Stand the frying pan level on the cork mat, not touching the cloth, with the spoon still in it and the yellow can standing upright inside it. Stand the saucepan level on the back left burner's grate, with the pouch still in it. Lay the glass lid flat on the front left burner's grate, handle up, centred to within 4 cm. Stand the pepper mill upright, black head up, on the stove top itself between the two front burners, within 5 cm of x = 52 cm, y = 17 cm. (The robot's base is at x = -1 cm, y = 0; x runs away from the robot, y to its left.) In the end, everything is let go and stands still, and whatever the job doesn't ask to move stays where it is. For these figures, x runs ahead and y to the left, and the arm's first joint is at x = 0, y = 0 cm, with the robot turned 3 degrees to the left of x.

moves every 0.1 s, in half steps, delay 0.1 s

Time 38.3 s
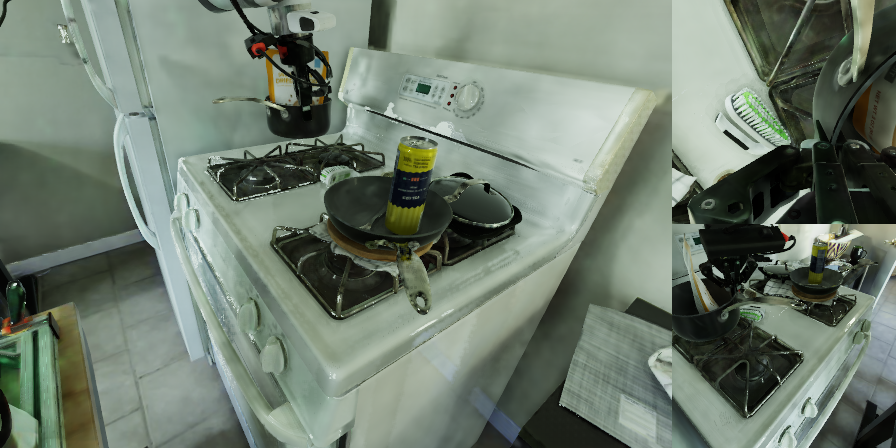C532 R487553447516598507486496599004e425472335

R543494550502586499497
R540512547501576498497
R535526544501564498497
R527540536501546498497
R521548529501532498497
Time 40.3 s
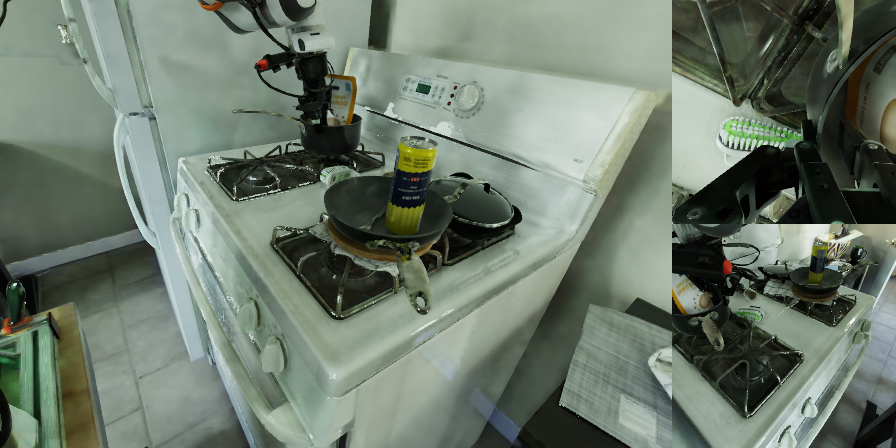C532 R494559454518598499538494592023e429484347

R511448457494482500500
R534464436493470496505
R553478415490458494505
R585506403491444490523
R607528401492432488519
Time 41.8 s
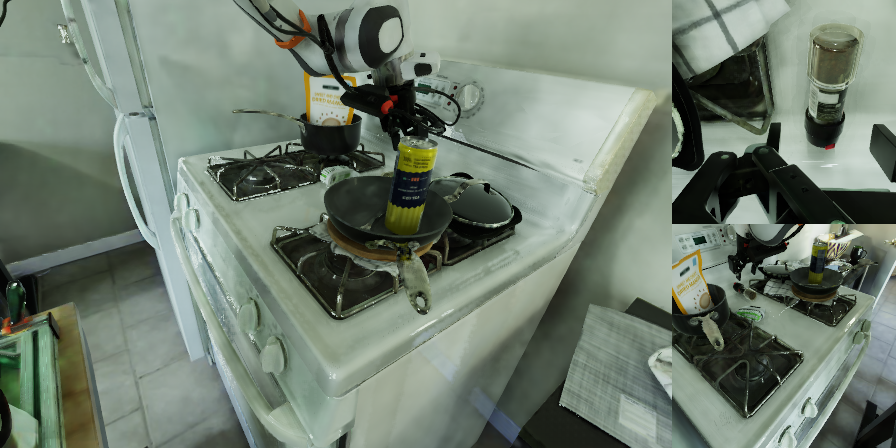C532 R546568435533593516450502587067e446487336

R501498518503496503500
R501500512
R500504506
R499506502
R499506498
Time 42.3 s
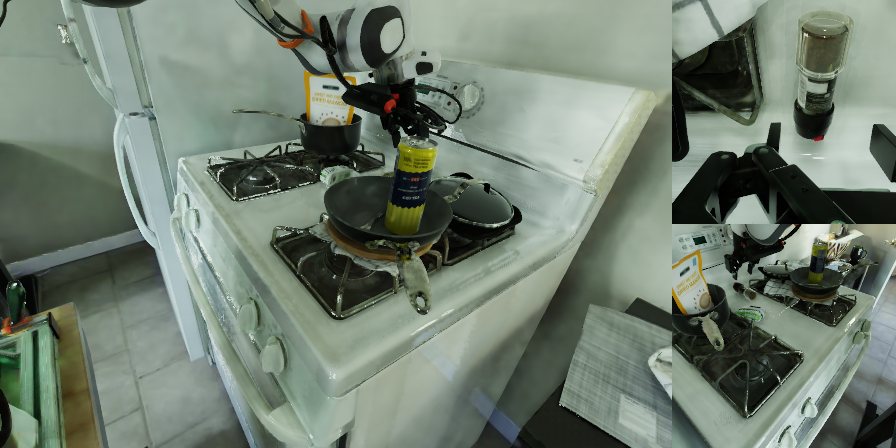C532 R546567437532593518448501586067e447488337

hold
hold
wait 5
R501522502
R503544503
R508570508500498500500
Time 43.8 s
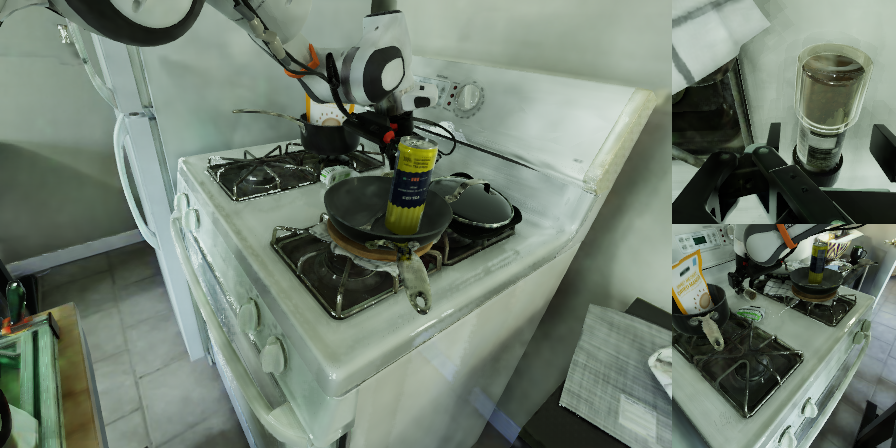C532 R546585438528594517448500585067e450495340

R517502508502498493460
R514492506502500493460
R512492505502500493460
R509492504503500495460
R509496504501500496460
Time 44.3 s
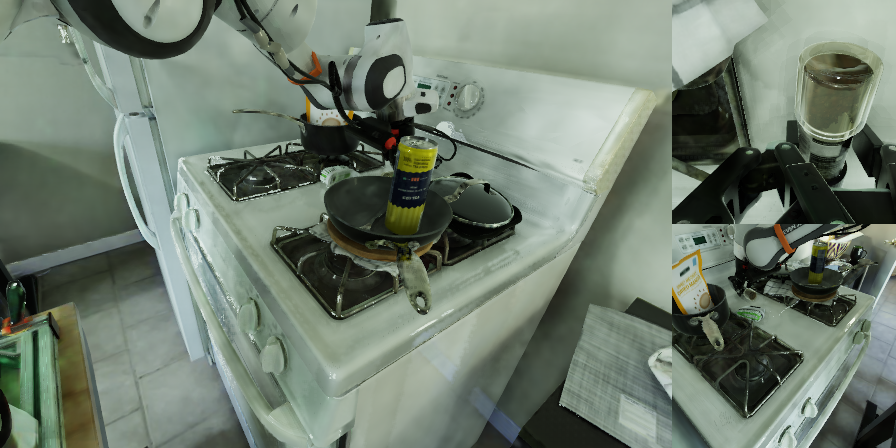C532 R547585438528594518448499585039e451497340

R509496504501500496462
R505472503501500496462
R501448504501500496462
R476424496501504496490
R449408487499506496490
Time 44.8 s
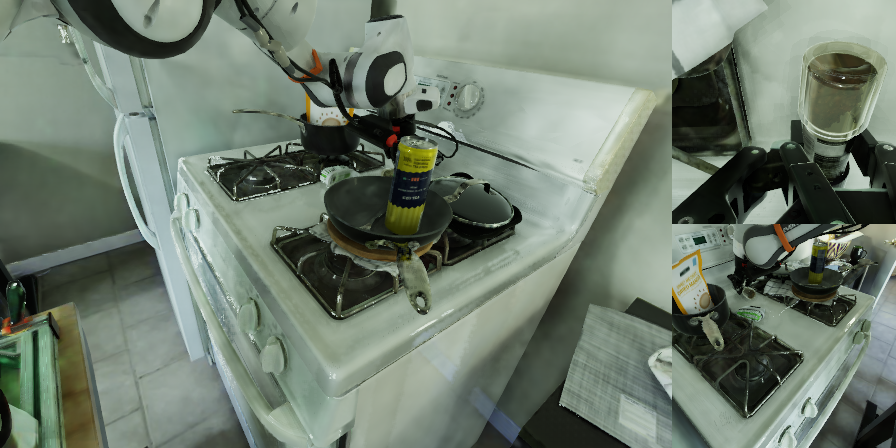C532 R548581439530593519448499585039e449494339

R404410462498510499490
R371420439498512499490
R344440409496514499490
R334456389496516499490
R329472373497516497490
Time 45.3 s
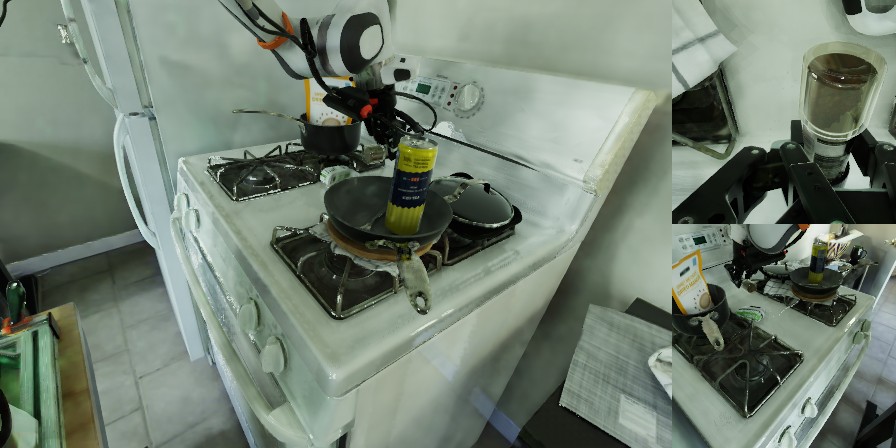C532 R529569436529594518451498587039e439480333

R332480367496516495490
R331488363498516494490
R331492365498516494490
R332498367500514494490
R335504370502514493490
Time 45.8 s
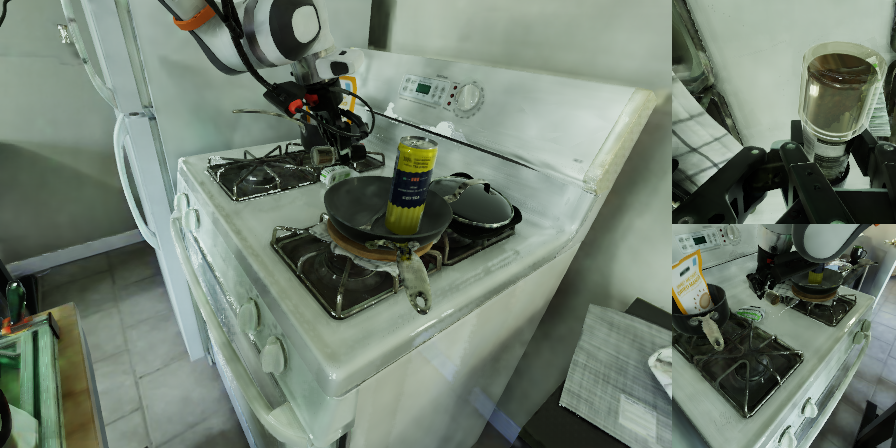C532 R501568419530594513459500591039e421463319

R343518378503512495490
R351532384505512495490
R380550407505508495490
R406564425505506495490
R442560450505504495490
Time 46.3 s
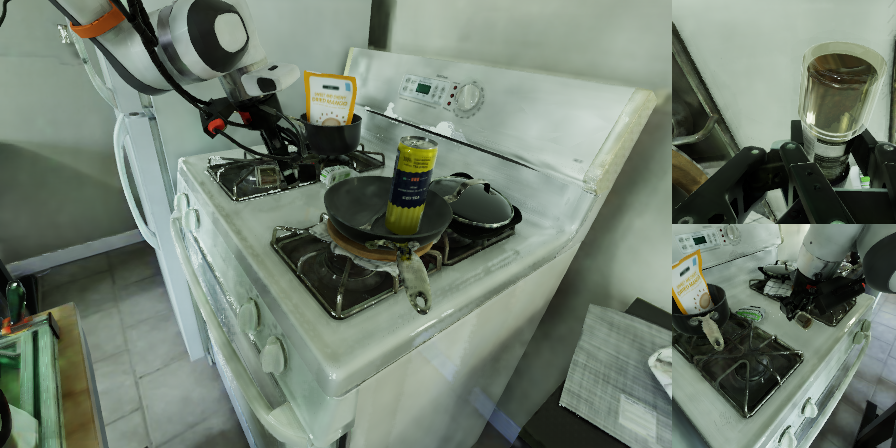C532 R477576402532594511464501593039e409456307

R467550470505504495490
R485536483505502496490
R494528493505502496490
R497520497
R498512499
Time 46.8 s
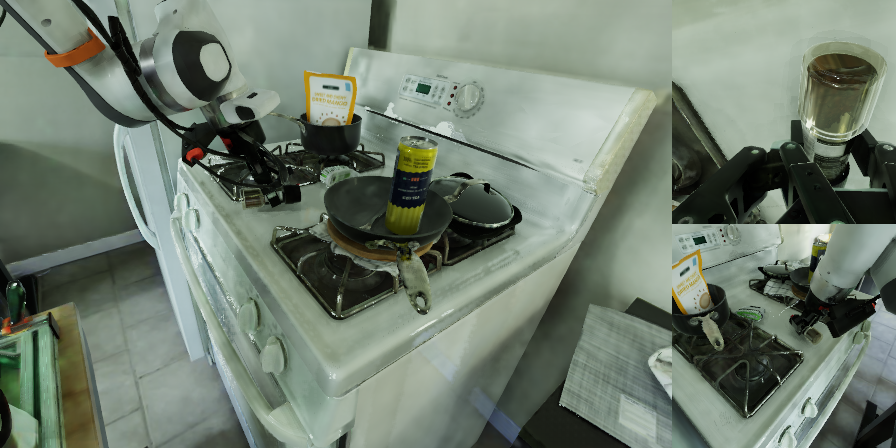C532 R473583398532594511465501594039e409456306

R498506499503502497520
R498502499503500497520
R497498497500500508520
R495496497495500518512
R495494495488500539500
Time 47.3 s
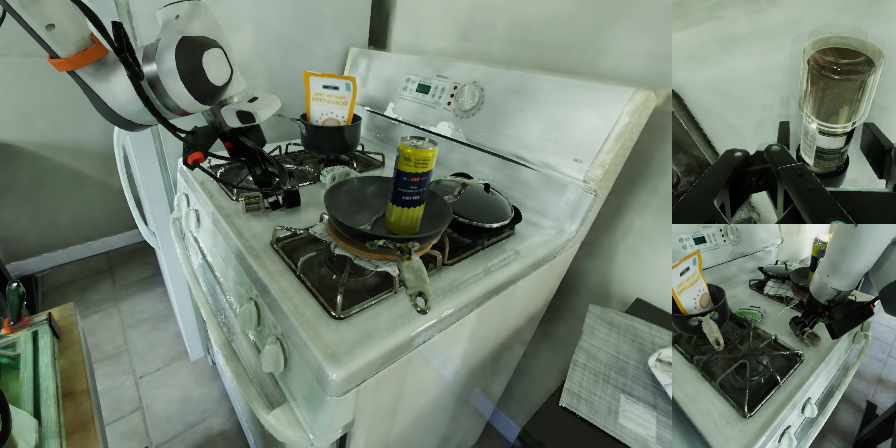C532 R473584398527596510466500594059e410456308

R495490497480500553500
R494490502477498565500
R496494507476496569500
R498504509475496574500
R499512513474496576500
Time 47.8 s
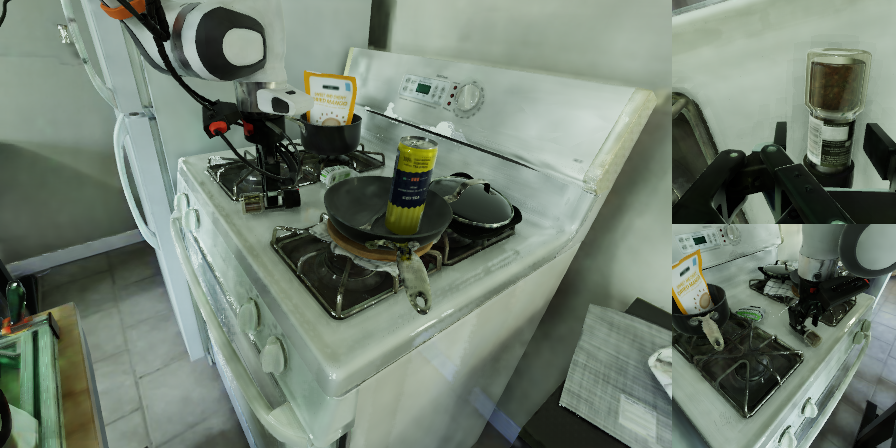C532 R471581396493600497466501594059e416459313

R502518514474498576500
R503520518474498576500
R505522519478500569500
R505520519480500562500
R505516519487500541500
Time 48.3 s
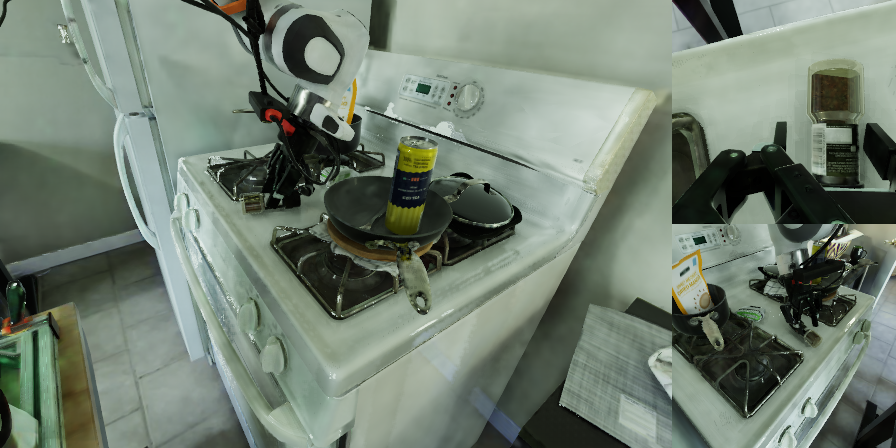C532 R470582395451585481466501594059e432469325

R505508517494500524500e538552545
R502500514497500513500
R498492509498500507500
R495490505
R495492505
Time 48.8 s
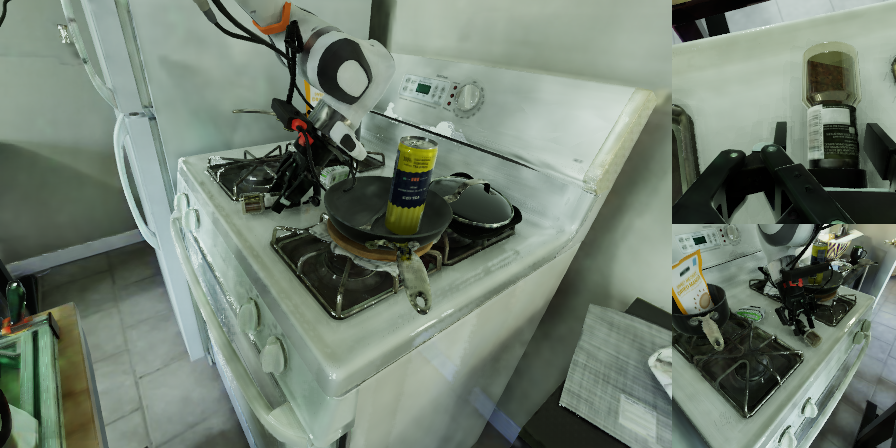C532 R471584397443579479466499594059e439477331

R497498503
hold
R499504498
R499504498
hold
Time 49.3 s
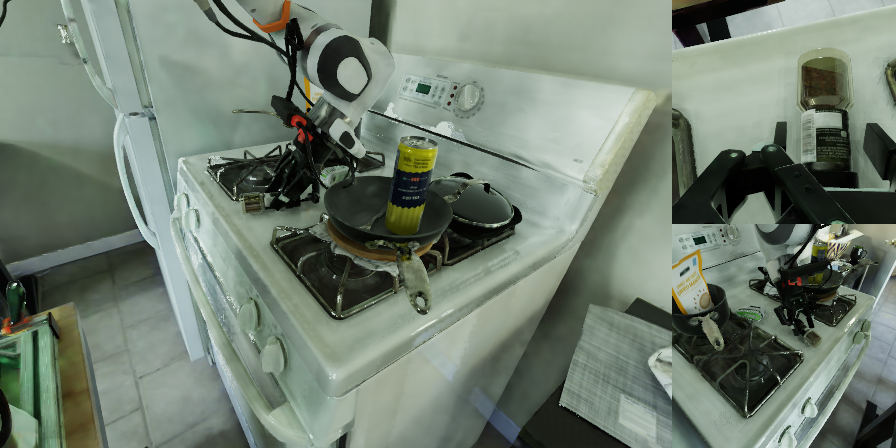C532 R470584397442579479466500594059e438478332

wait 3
R501502502
R501506504
R501506504502500499460
R501508502502500499460
R501506502500500500460
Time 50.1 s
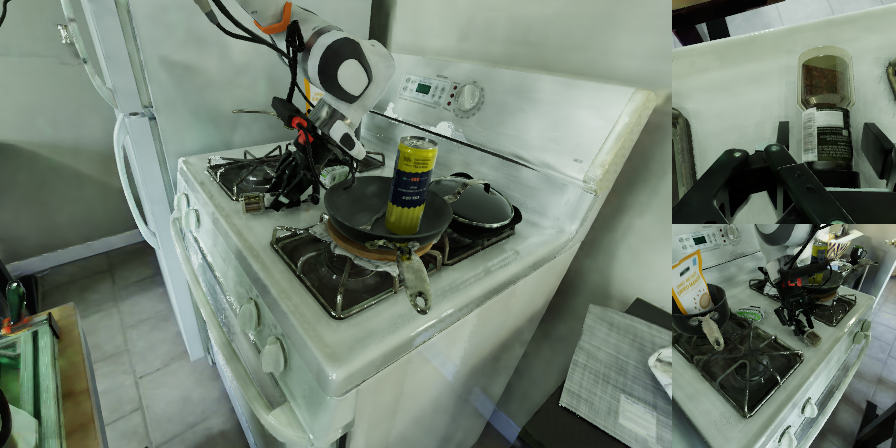C532 R470584397442578479466500594046e438478333

R501504502500500500460
R502504501499500498462
R502504501499500498462
R503476503503502495462
R503446503504502491490
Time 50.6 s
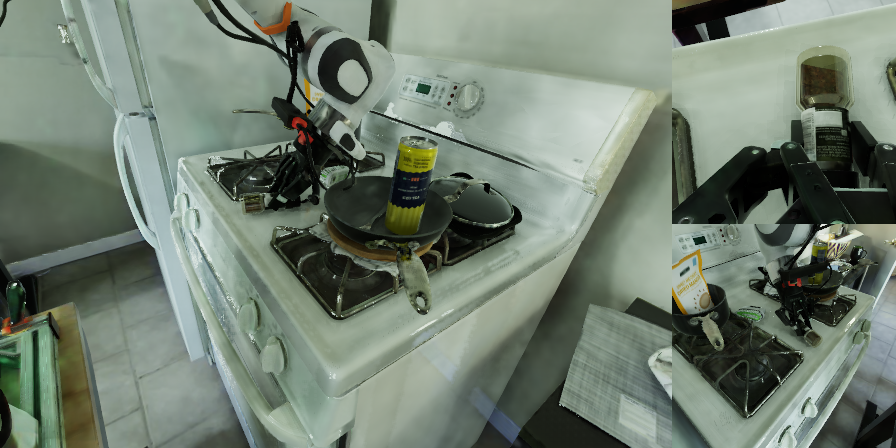C532 R470584398442578479466500594038e437477332

R507420502508504475490
R508398500514506461490
R511396495518508439490
R508404483520510424490
R503422472522510415490
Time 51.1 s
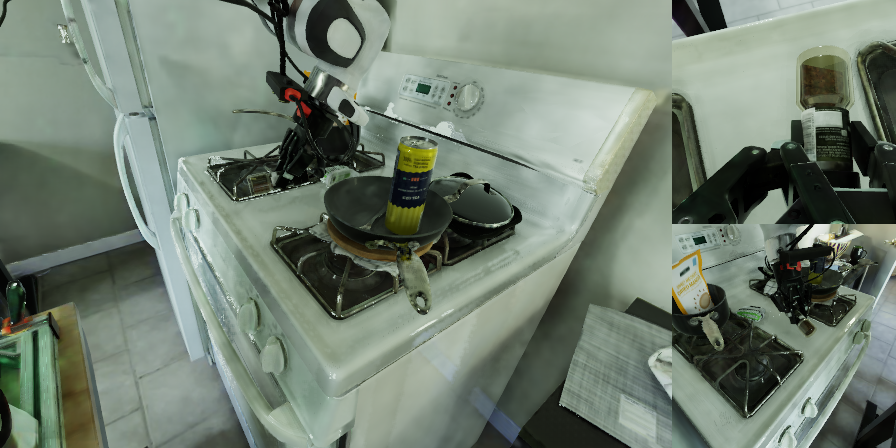C532 R476571403461591489468498595038e429469325

R499438467523510412490
R498454463523510411490
R498464463523510412490
R497472468523510412490
R496474472523508412490
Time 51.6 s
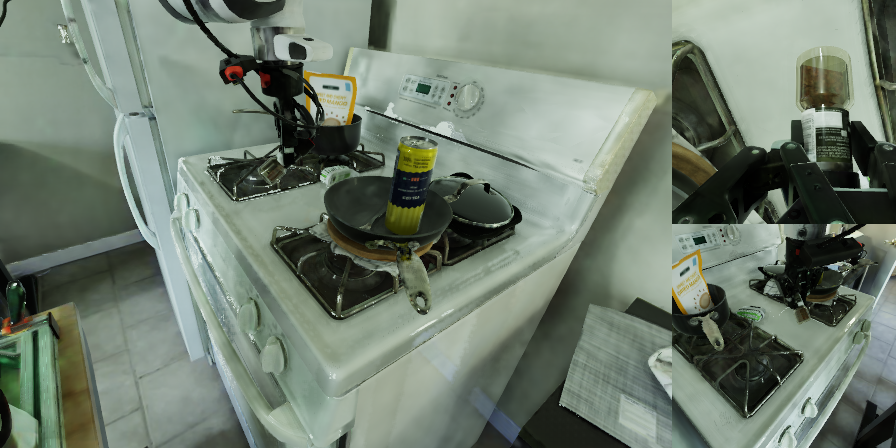C532 R481561403521598504475502597038e409456307

R495480476522506417490
R494486479523504421490
R497496482521502428490
R500506484521502434490
R499526488517502443490
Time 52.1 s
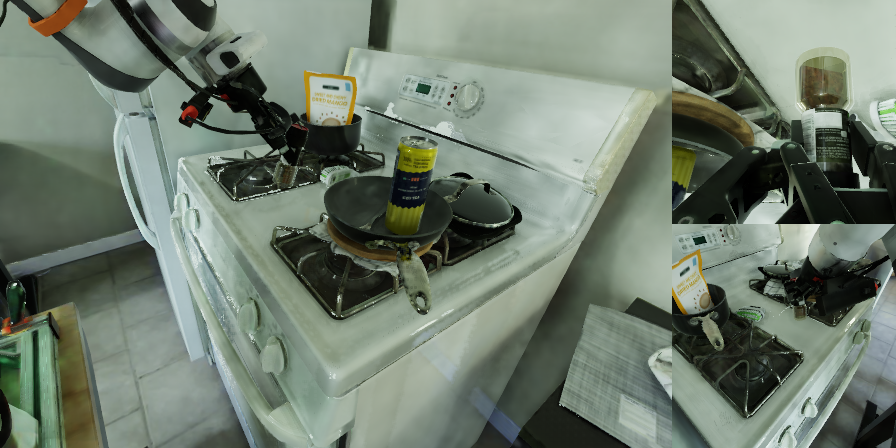C532 R483561401562578510480503598038e403454301

R498544492516500452490
R496552495510498468490
R496556499505498482490
R496546501504498491490
R496536501503496495490
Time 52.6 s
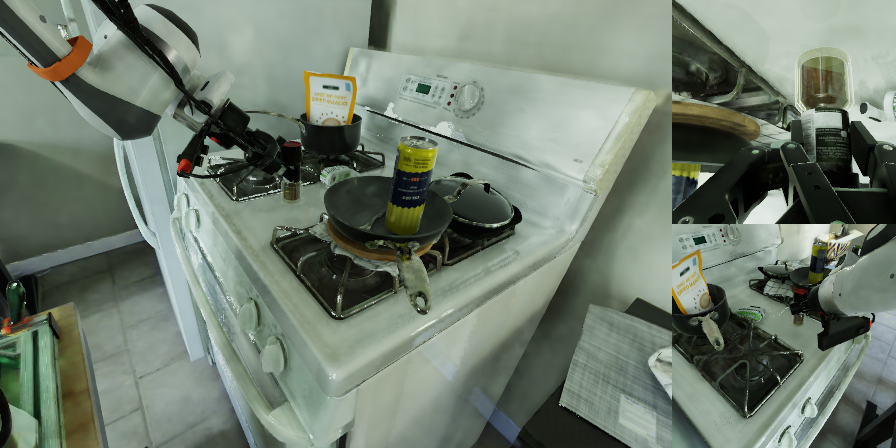C532 R483570400576563513482501598038e404455305

R495518504501496496490
R495506505501496496490
R495498505501496496490
R495494505501494496490
R495496504501494496490
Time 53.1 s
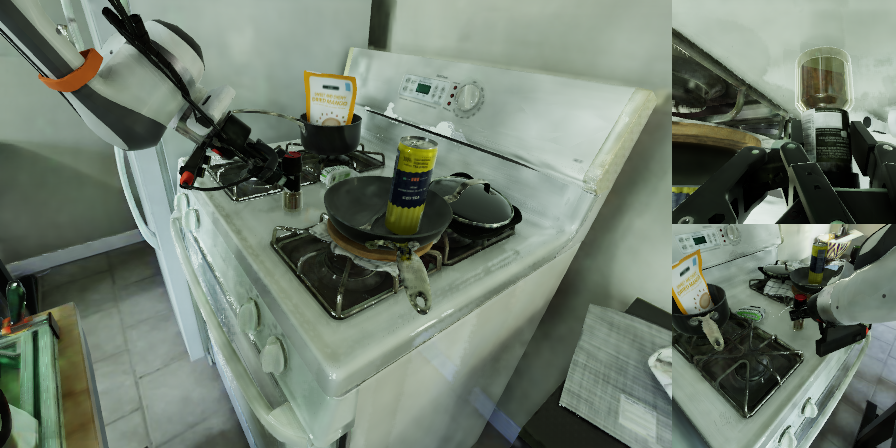C532 R483573400576563513483500599038e407456307

R495496504501494496490
R494498502
R495498497
R495500495
R496500495
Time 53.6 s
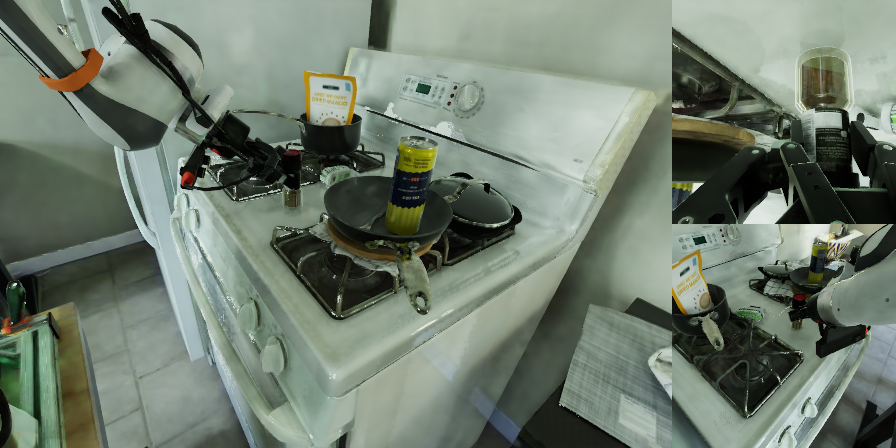C532 R483572401577562515480500598038e406456307

R496500495
R497498497
R499496496
R499496498
R499496498
R499496498
hold
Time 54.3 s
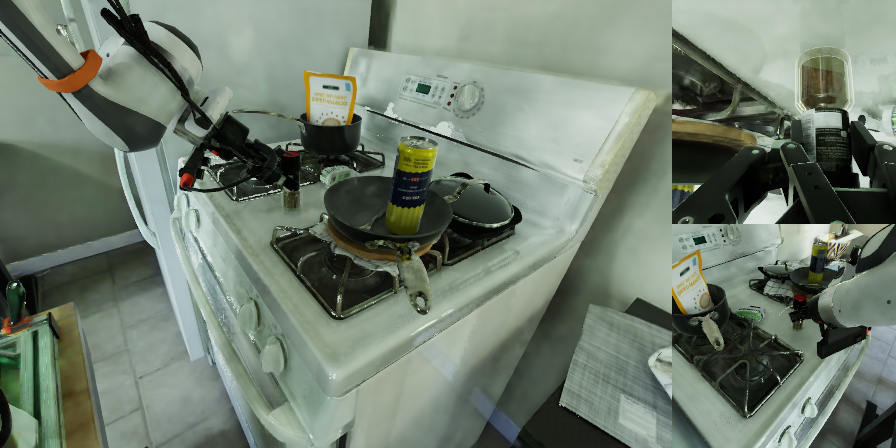C532 R483573401577562515480500598038e406456307

hold
hold
hold
hold
hold
R500500500500500500528
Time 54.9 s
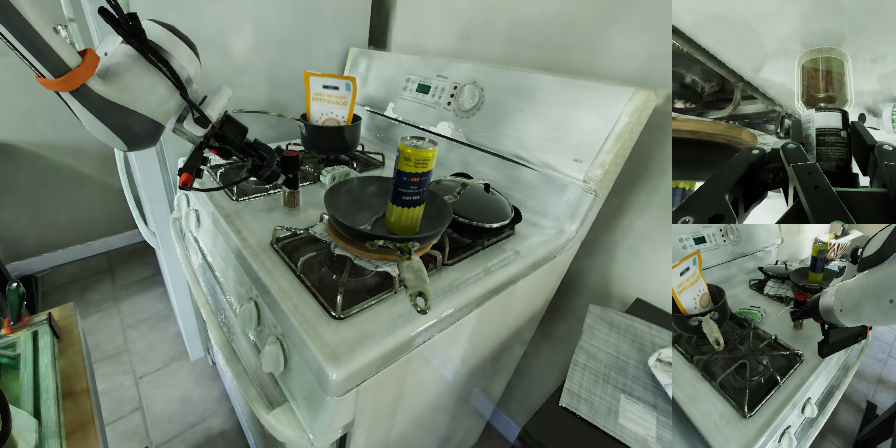C532 R483572400577561515480500598038e406456307

R500500500500500500528
R500500500500500500528
R500502500500500500520
R478486496498500501511
R458472491
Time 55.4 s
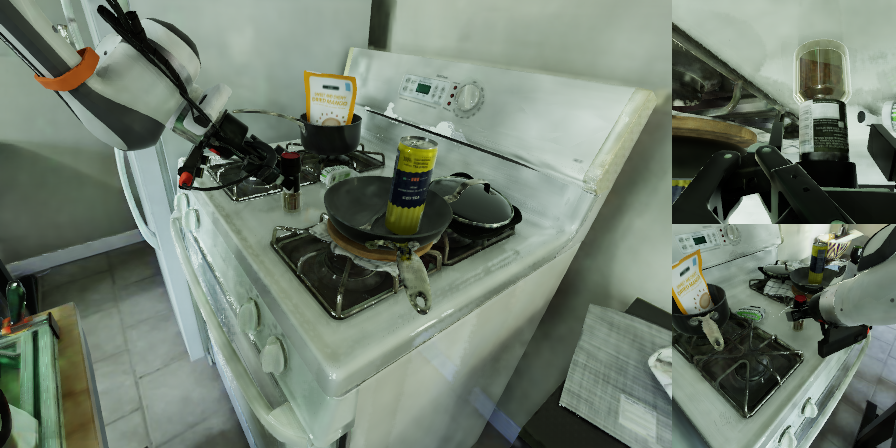C532 R483572400578561516480500598066e404455305

R439448488499500504500
R423428484498498507500
R436408480497494513500
R455394479497492519500
R498398480497490526500
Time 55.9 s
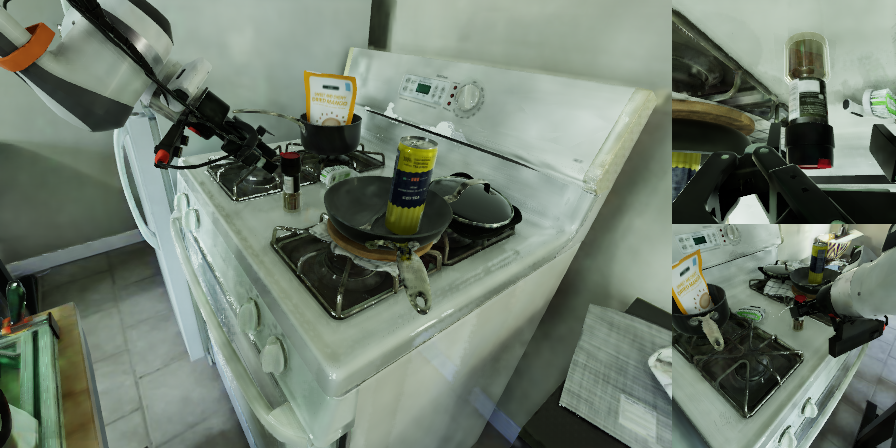C532 R473560400574565517479498598066e396454297

R535408484496488530500
R587432490496486537500
R623452503494484539500
R654474515494484539500
R670492527492484538500
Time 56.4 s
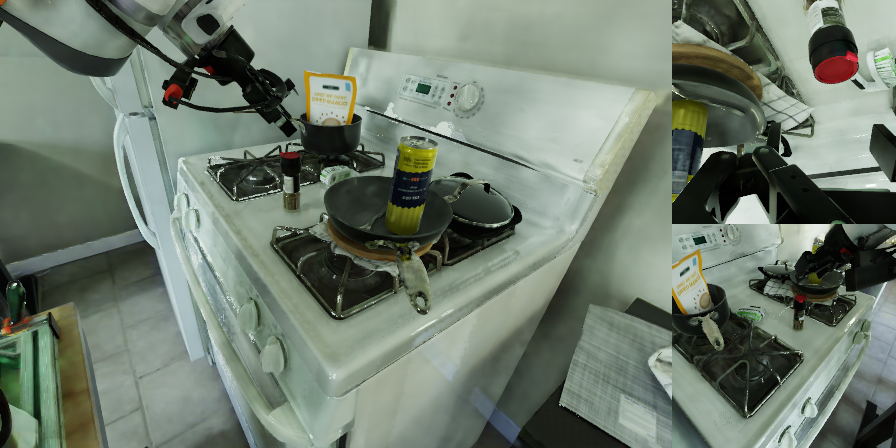C532 R489542395559578522474493596066e395454289

R677510540492484538494
R679520547491484536494
R683528546489484534494
R684532542487482535500
R683538530488482532500
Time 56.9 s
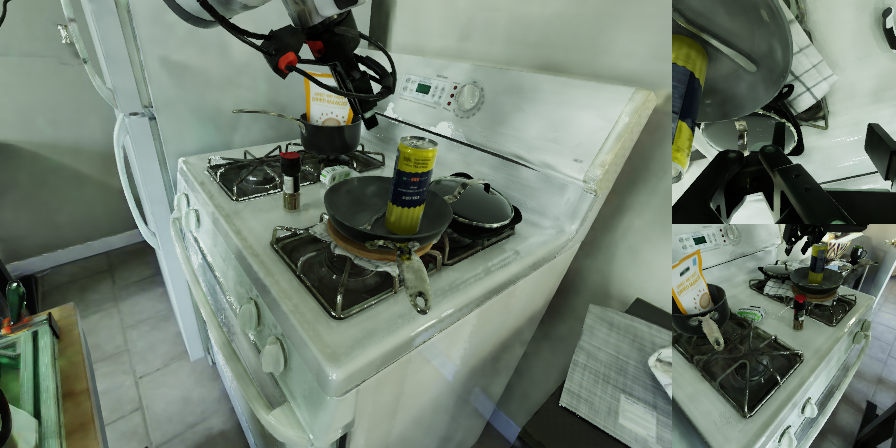C532 R523540395540588524469489594058e413456301

R684544519488482532500
R680554499490484532500
R680560489490484532500
R664562485492484531500
R649562489494484529500
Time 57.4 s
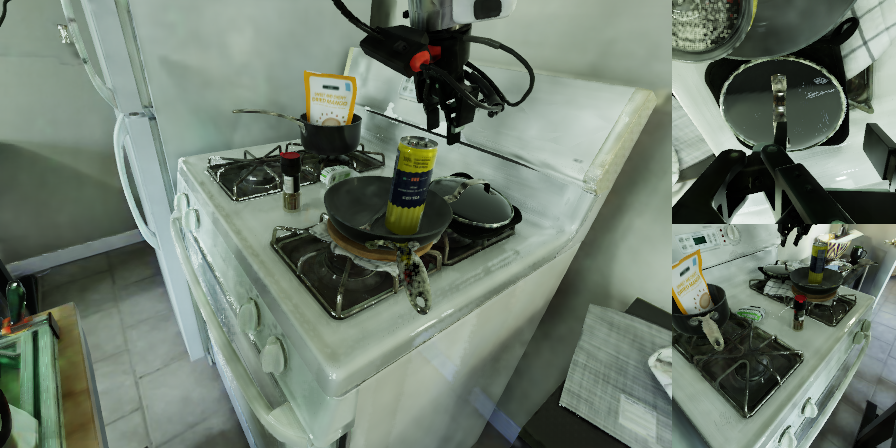C532 R555545387524595520466489593058e434467316

R598552510498486521500
R554540530500488515500
R516530543501488510500
R496520547503490510500
R489516541503490510500
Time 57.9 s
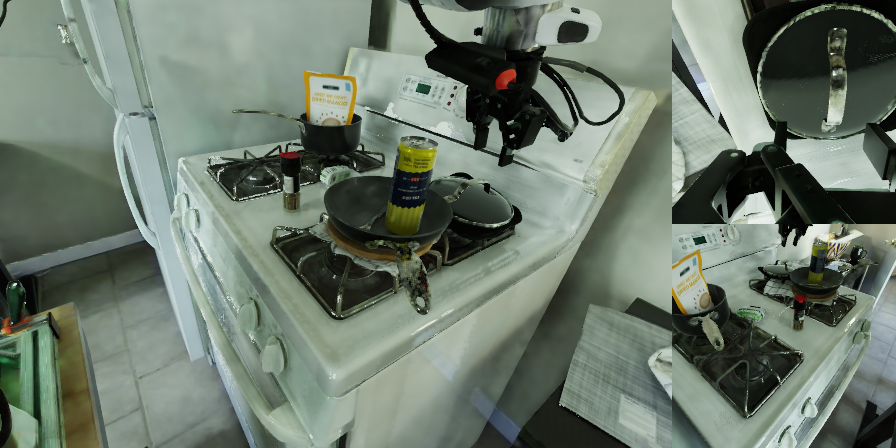C532 R569549384518597519463489592058e448479322

R488516532503492510500
R492516525502494508500
R498514515
R500508508
hold
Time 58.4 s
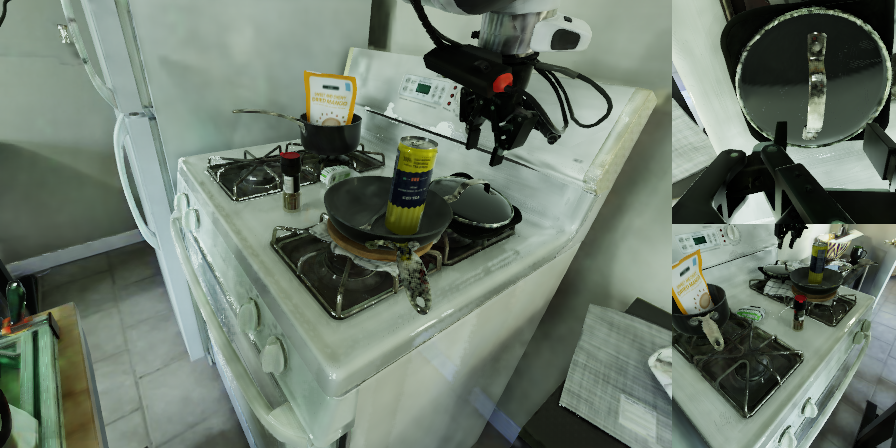C532 R567552388513597520461486591058e450481323

hold
R499494496
R499496496
R498498494
R497500497
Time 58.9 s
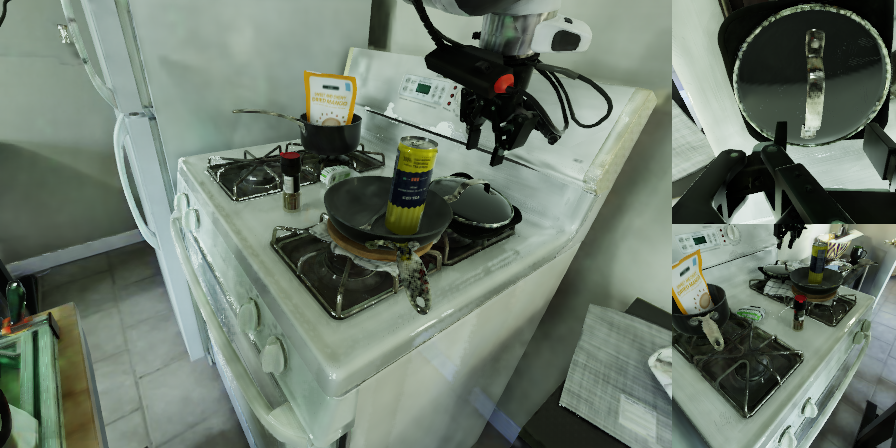C532 R568551388513597520461486591058e451482323

R497500497
R496500499
R496500499
R496500499
R499520502
R500540506
R503566512500498500500
R509584518
R514588521501498496491
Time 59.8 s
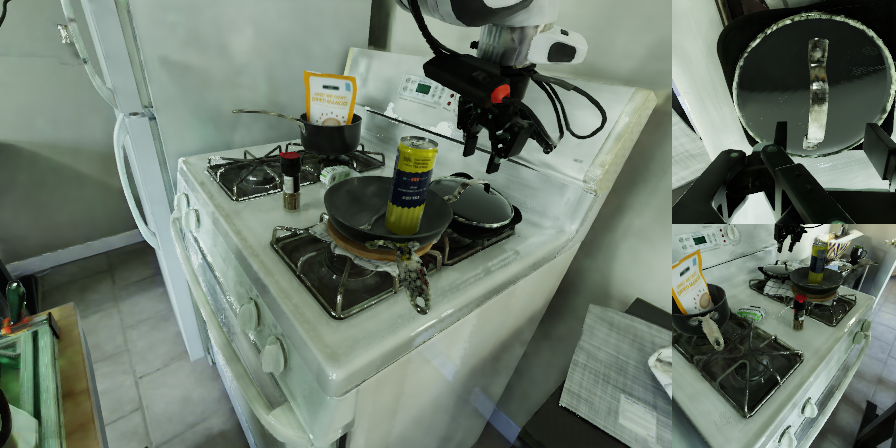C532 R567557388511597520461486591058e452483324

R516584520501498496491
R513556515501500496493
R511528511
R511508509502500493460
R508498508502500493460
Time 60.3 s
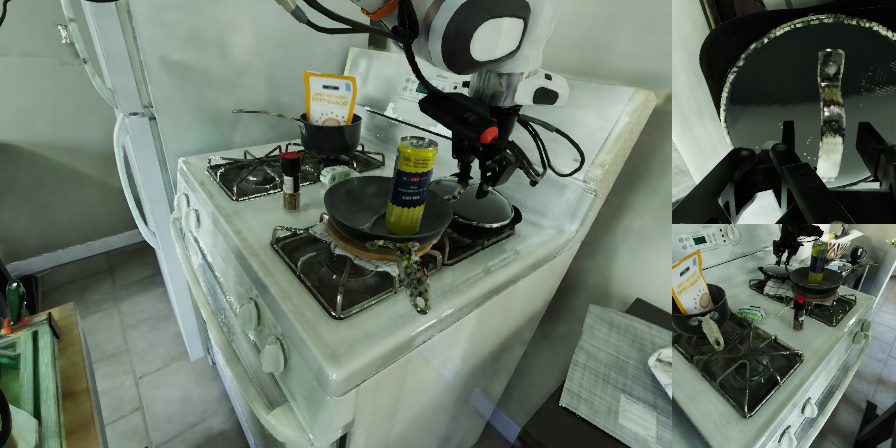C532 R568568390511597520460486591046e454486326

R508496506503500495460
R504496507501500496464
R504498505501500498474
R503498503501500498483
R501480504501500498484
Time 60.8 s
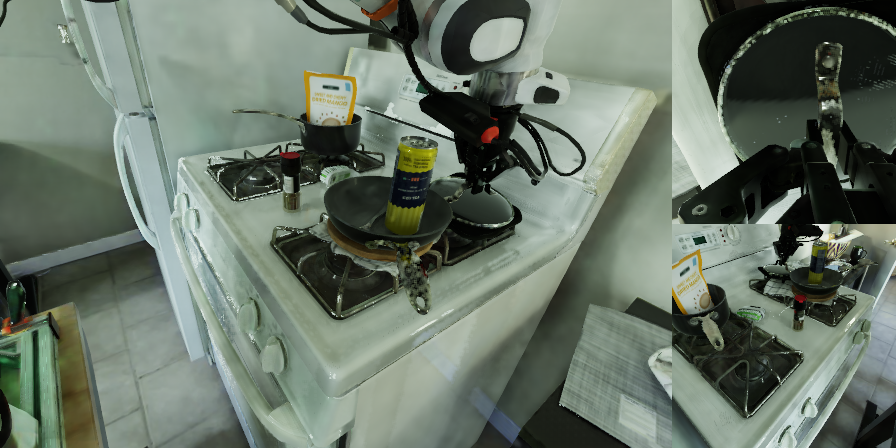C532 R569567390512597520460486591016e453486326

R502462506501498498484
R496434514499496496484
R488408522496494495490
R460390542492488494490
R438382559487482491490
R405392575482478488490
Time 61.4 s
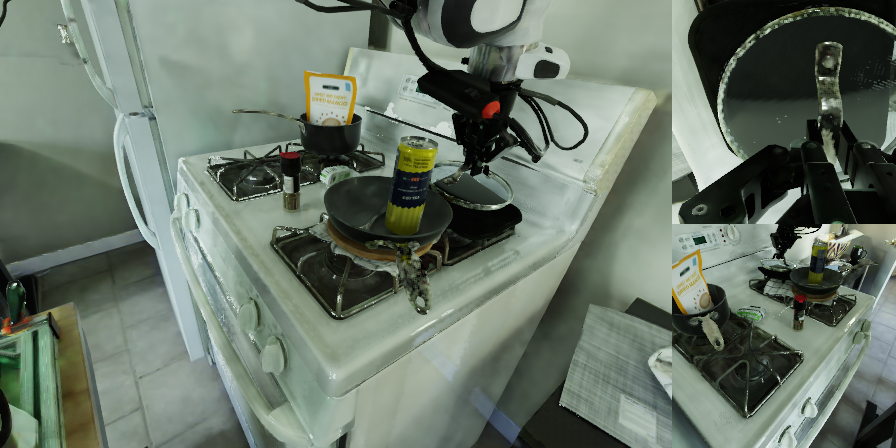C532 R565556396512597521455487588016e450484327

R382404583480474487490
R363426580480476487490
R350442571480476487490
R343458561482476486490
R338464552484478488490
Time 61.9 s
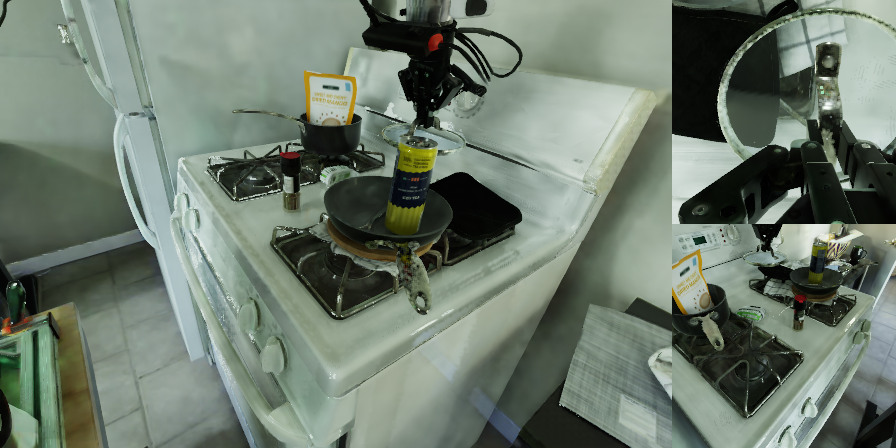C532 R540543416515598514438499579016e438476329

R337470548486478487490
R338472545490478486490
R338478544491478484490
R337482542493476483490
R338492537496476485490
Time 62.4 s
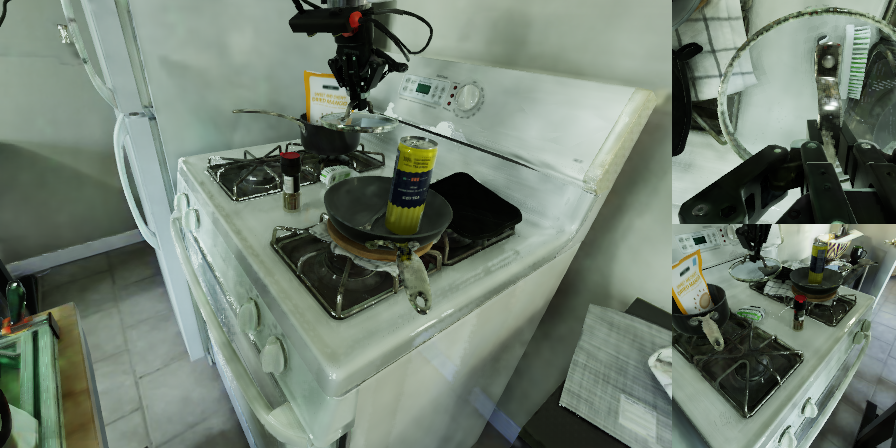C532 R508541429517598509425507566016e424467327

R337498533496474485490
R342516522498472486490
R345530510501470487490
R360554504505468495490
R373572500509466502490
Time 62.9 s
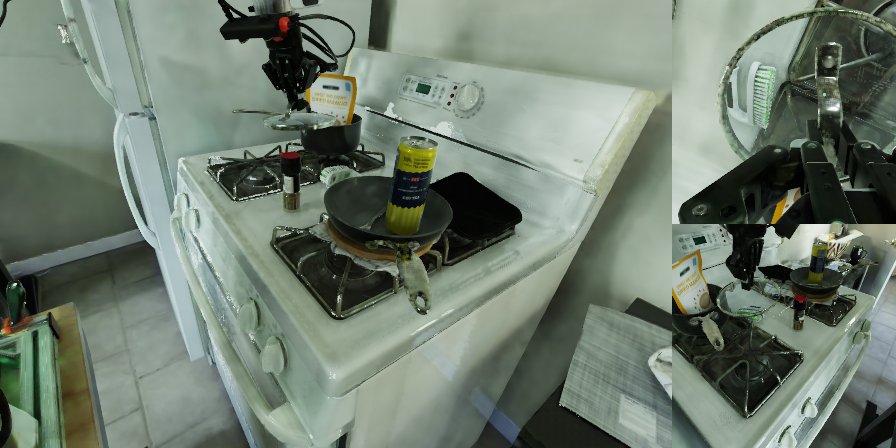C532 R475547437517598511414510550016e415462324

R392586516510466507490
R403592533512468513490
R433584535511476511490
R460576536510484507490
R487556527507492502490
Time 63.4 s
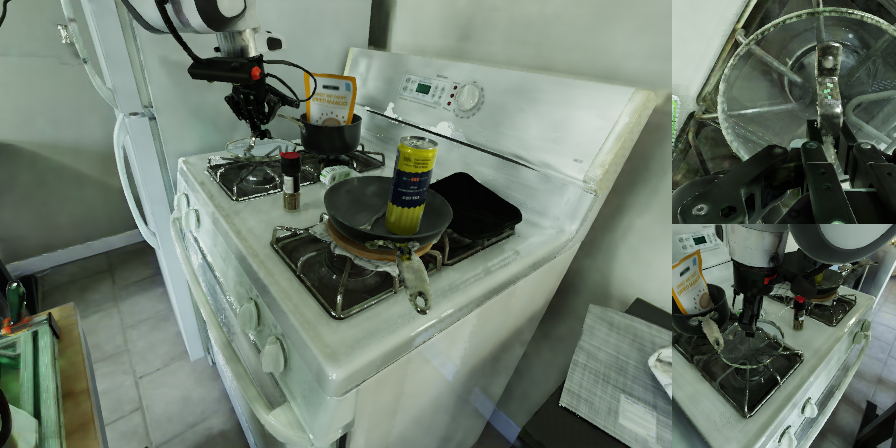C532 R457566440507598517406501534016e412462323

R500538521506496500490
R503514518506498498490
R504500513506498498490
R503498512
R503498512
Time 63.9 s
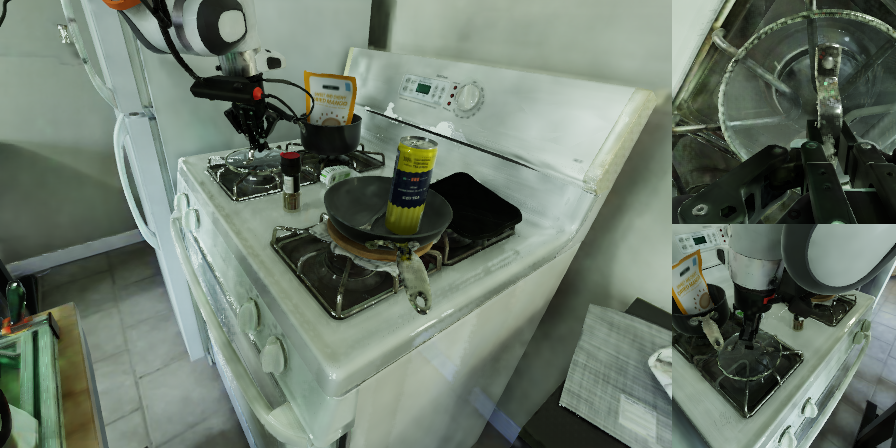C532 R456571441506598518405500533016e413463326

R503498512
R503498512
R503498510
R502498508
R502498506
hold
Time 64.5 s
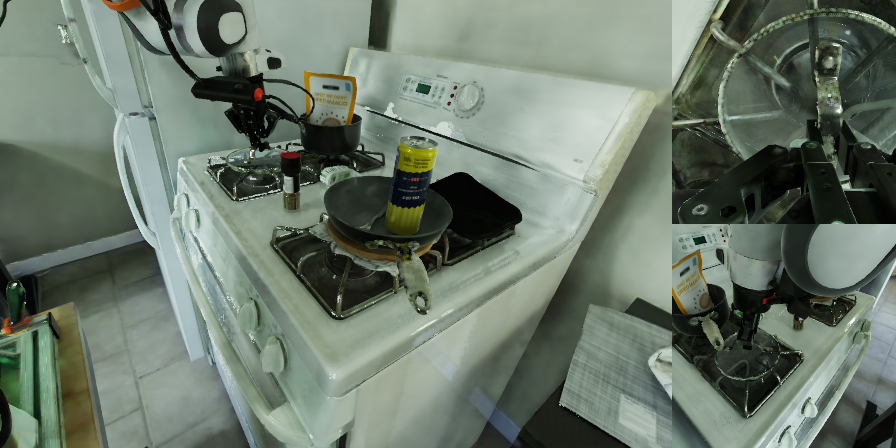C532 R457571442507598520405500532016e414463326

hold
hold
R500498500500500500524
R500498500500500500524
R500498500500500500524
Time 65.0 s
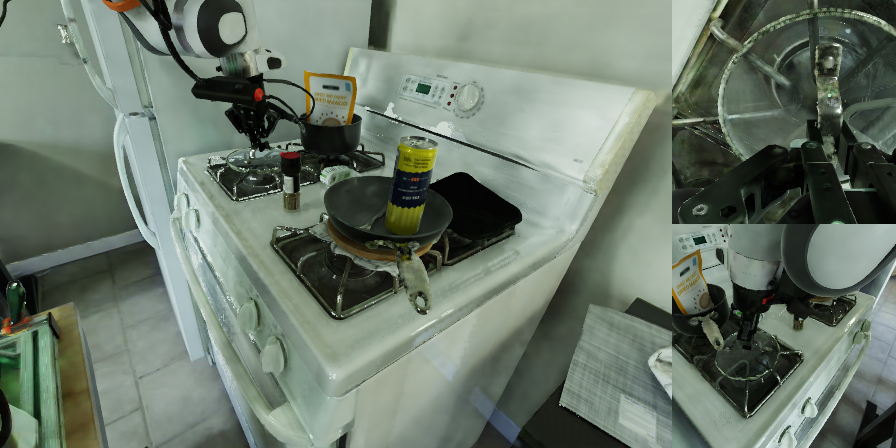C532 R457571443507598520405500532025e414463326

R499500498498500501515
R498476494498500501506
R497452490
R497410482498500501509
R499374473496500501509
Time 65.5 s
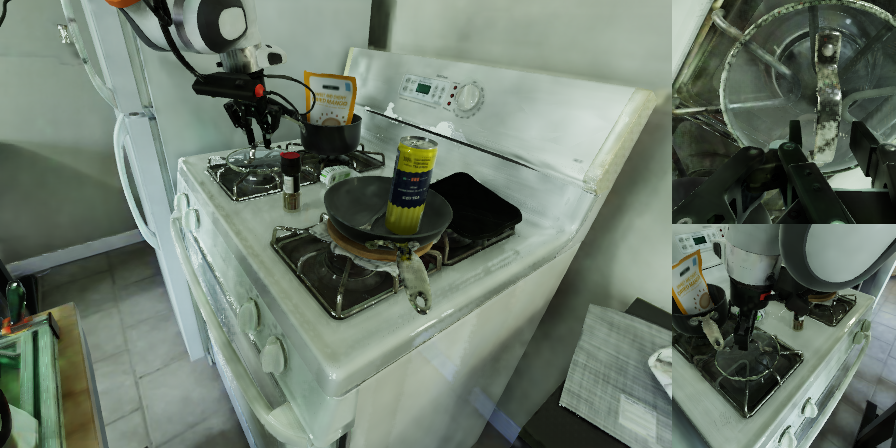C532 R457566444507597521405500532043e413462324

R504344463496500501528
R511330457496500501521
R517340456496500501518
R520358459496500501509
R514414469
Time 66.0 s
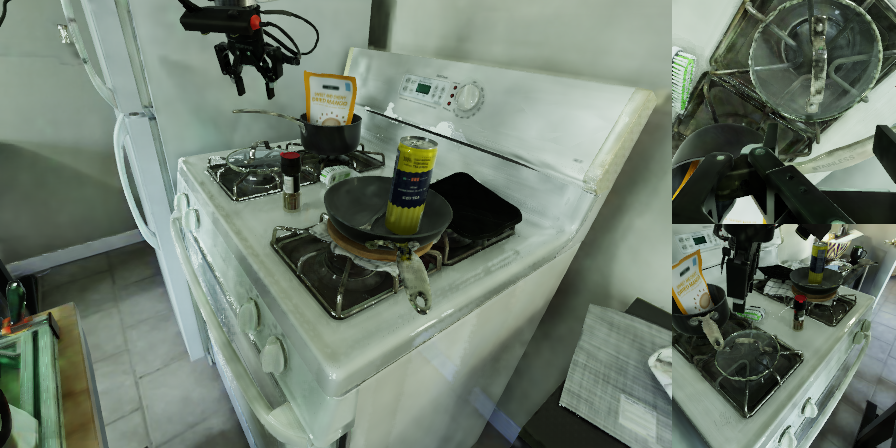C532 R459536439507597522405500531071e409458316

R509460479
R504496486494502502500
R504510491494502502500
R504510491494502502500
R504510491494502502500
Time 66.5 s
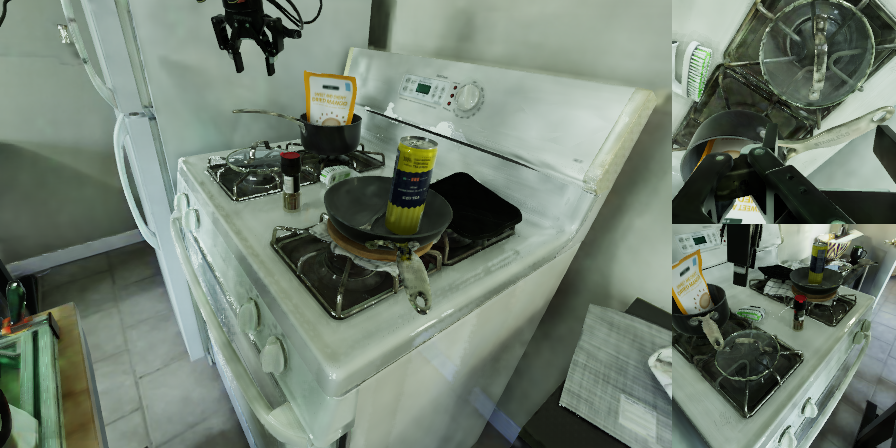C532 R459530438507597522405500531071e408457313

R507506494
R505504496
R504500501
hold
hold
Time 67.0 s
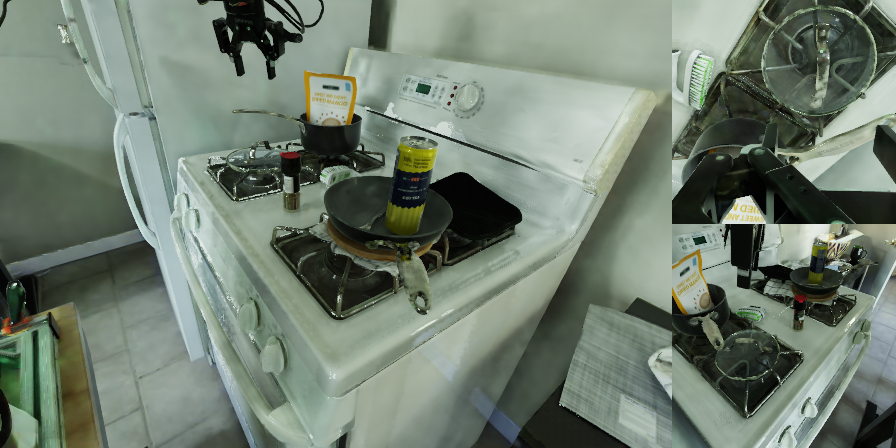C532 R460531437506598520405500532071e409458313

hold
hold
hold
hold
hold
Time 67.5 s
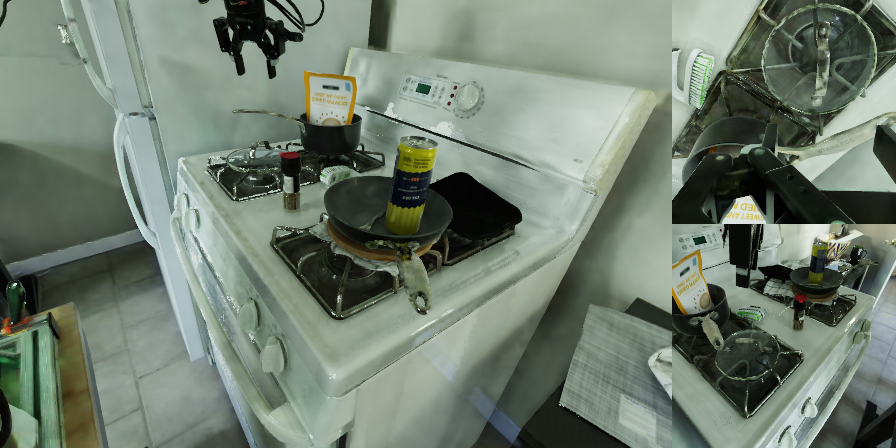C532 R460531437506598520405500532071e409458314

hold
hold
hold
hold
hold
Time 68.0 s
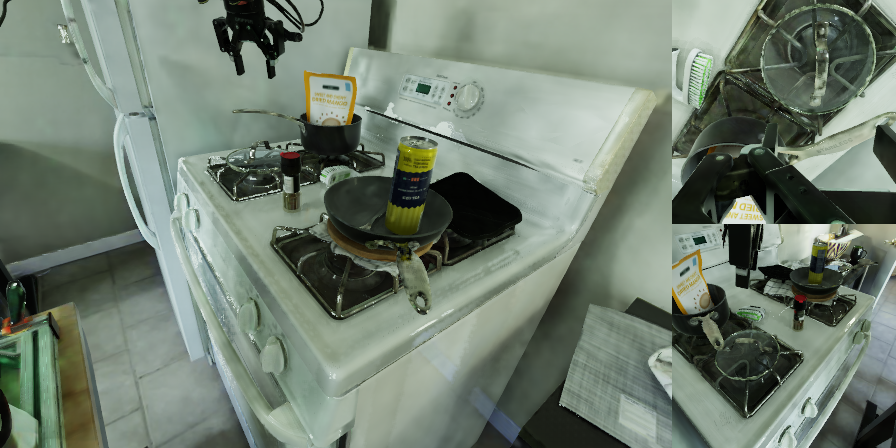C532 R460531437506598520405500532071e409458314

hold
hold
hold
hold
hold
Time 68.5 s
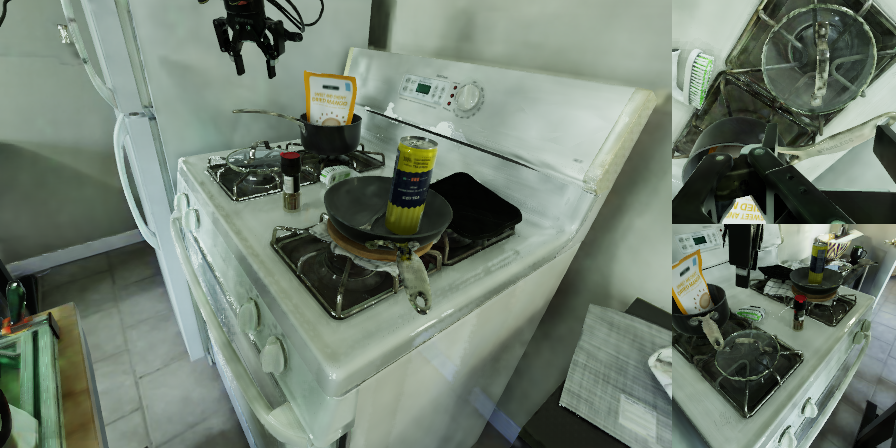C532 R460531437507598520405500532071e409458314

done
